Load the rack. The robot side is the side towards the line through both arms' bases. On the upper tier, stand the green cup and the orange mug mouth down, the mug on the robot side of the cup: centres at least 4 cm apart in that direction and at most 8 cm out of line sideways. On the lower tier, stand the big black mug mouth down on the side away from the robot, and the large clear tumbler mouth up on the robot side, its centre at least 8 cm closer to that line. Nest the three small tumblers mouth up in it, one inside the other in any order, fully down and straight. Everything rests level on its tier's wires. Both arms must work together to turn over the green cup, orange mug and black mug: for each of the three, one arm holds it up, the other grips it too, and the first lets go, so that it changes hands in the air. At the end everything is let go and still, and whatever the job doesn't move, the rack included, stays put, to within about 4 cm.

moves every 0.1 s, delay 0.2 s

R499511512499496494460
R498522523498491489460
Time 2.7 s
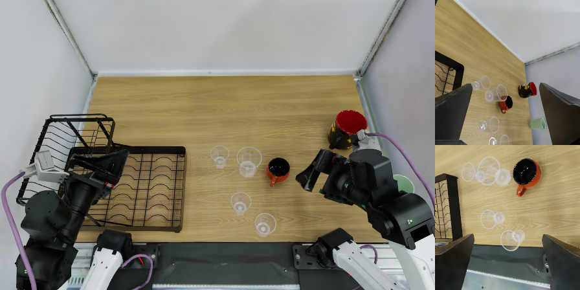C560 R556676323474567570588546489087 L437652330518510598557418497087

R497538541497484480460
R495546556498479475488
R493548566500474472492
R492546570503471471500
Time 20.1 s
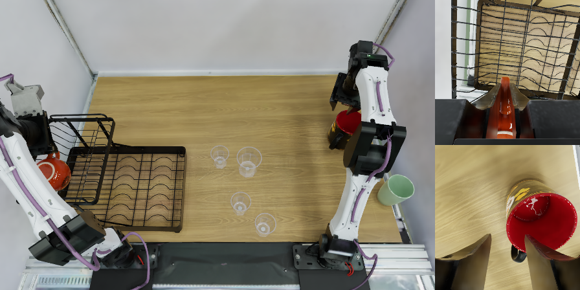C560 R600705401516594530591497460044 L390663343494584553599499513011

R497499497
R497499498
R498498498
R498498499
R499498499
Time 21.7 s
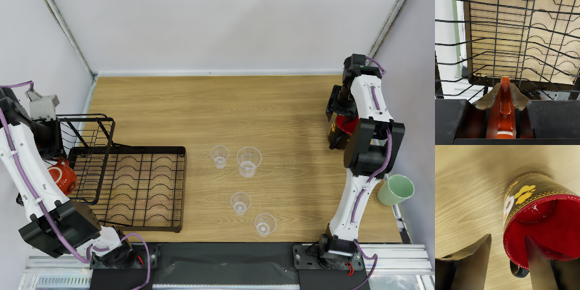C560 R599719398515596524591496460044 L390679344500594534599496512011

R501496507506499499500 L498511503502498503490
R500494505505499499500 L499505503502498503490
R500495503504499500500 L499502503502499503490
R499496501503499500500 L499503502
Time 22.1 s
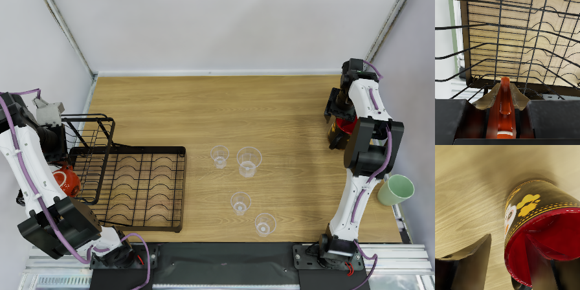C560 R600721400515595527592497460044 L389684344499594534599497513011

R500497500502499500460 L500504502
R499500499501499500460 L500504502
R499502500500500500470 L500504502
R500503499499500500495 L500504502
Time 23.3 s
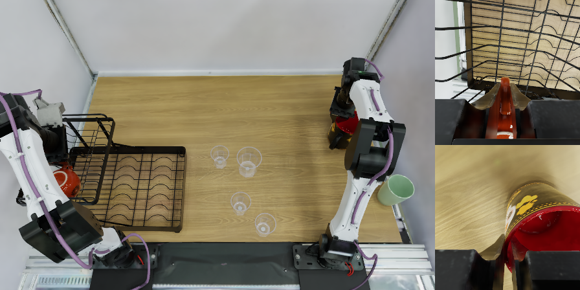C560 R599719400515594530592498460006 L389685345496594535599499513034

R500502500
R500502500
R500502500
hold
R501502500
R501486500
R501470500
R490449496501500505495 L500484501503500500500
R480428495505500510495 L500469503507500500500
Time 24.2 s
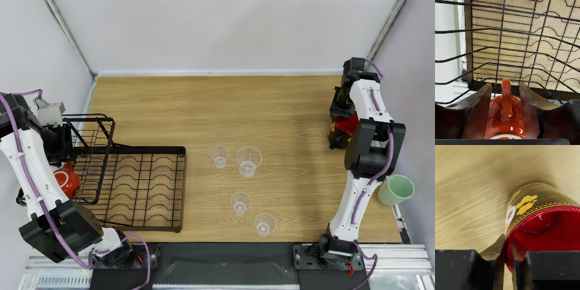C560 R599718400514595528592498461006 L389685345496594535599499513036

R458424489510500520495 L503452505517499501511
R440427482513500529495 L508443505526499500511
R425433474515501537495 L532454514528496489508
R415431471516501541495 L552461524529494480500
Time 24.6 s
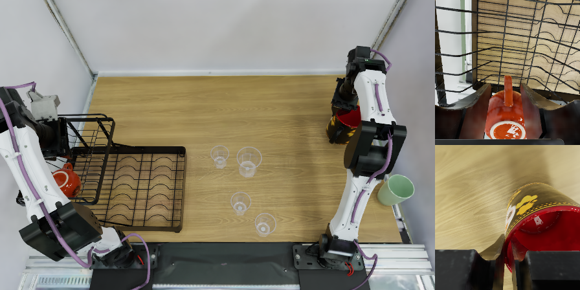C560 R593706399502595531592510462006 L389676347494590544599500514047

R410430473518501543495 L571468534526494470500
R407429482521500545495 L580473540523495464500
R408429487522500547495 L582477538517495458500
R408427489523500548495 L581477537513495455500
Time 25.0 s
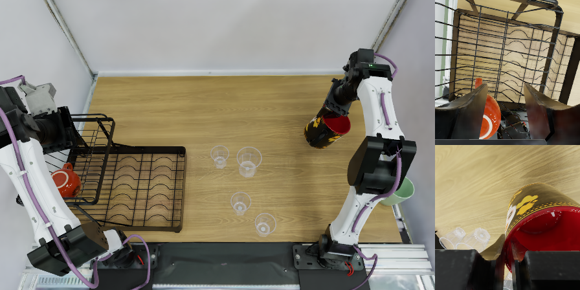C560 R572695388472588538582542462006 L405666352507578562596478517047

R412426491523500548495 L579477537509496454500
R416423492523499547495 L577477537507498453500
R423421493523498545495 L575480537503500454500
R429419495523497543495 L573481538501502454500
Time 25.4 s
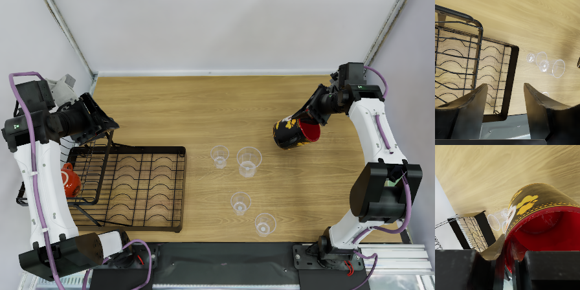C560 R550688381447570548561571465006 L429665362534567566579441518047

R435419494523496541495 L573482533497505455500
R438418493523496540495 L572485529494507456500
R441416490523495539495 L571486518490510458500
R443413487524495539495 L570485509488512459500
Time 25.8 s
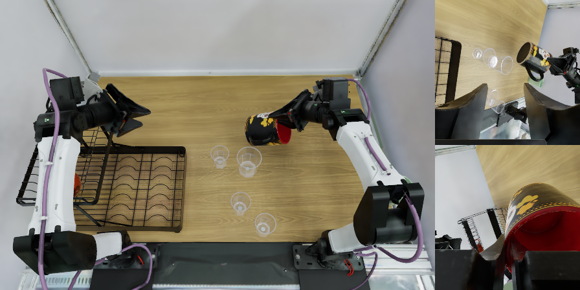C560 R532682379432548556538588470006 L451665370559552561550416523047

R448412486525496538495 L562484501488513464500
R454411486525497536495 L554485496488513468500
R470416491524499529495 L534484496493509478500
R485420494522500523495 L518484497498506485500
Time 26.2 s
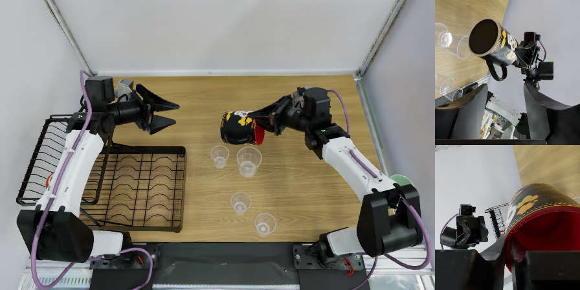C560 R516677376422528556517596476006 L471666371580539546523409535047

R496427497521500519495 L506485499502504491500
R500435496519500516495 L502488499504503494500
R501440495518499514495 L501492498504503496500
R501443494517499513495 L501494498504503497500
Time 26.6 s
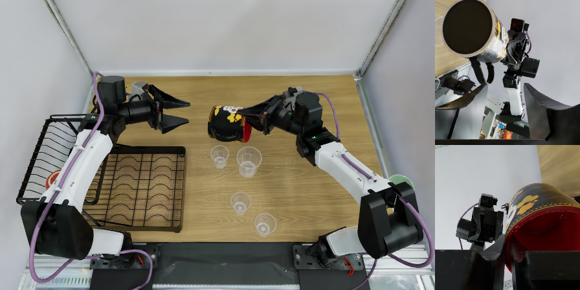C560 R511671376421518558508598480006 L476663371585532542515409539047

R500446494517499512495 L500496498503503498500
R500451494516499510495 L499497498503502499500
R500459495515499508495 L499498499
R500470498512499506495
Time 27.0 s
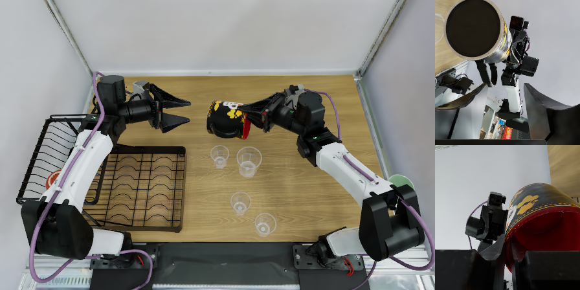C560 R512665375420511559501599484006 L476662370587529540513408537047

R499480500510499503495 L498501501
R499486502508499502495
R499490502506500501495
R499493503504500500495
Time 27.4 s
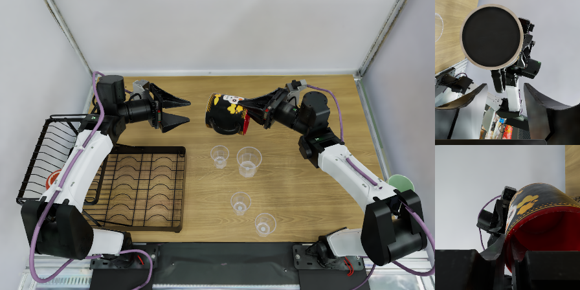C560 R512659374419503558497600491006 L476662370587528540513408536047

R500497504
R500499504
R500500504
R500501504
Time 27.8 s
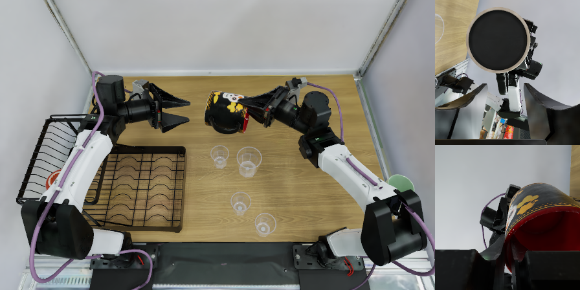C560 R511657373419500558496600495006 L476662370587528540514407535047

R500503503
R500505503
R500505502
R500504501
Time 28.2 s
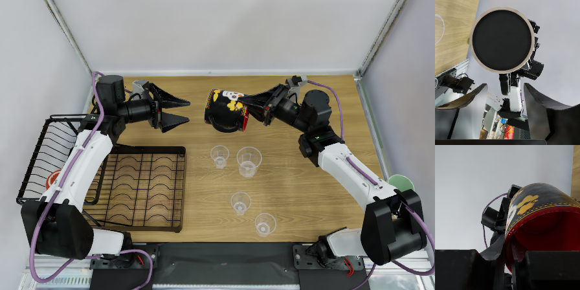C560 R511656374419499558496600496006 L476662370587528540514407535047

R500503501
R500502500
R500502500
R500502500
R500502500
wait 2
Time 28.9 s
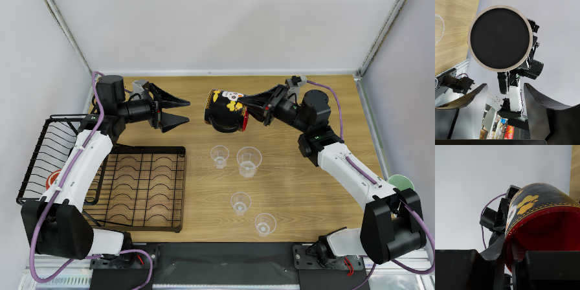C560 R511657374419500558497600496006 L476662370587528540514407535047

hold
hold
hold
hold
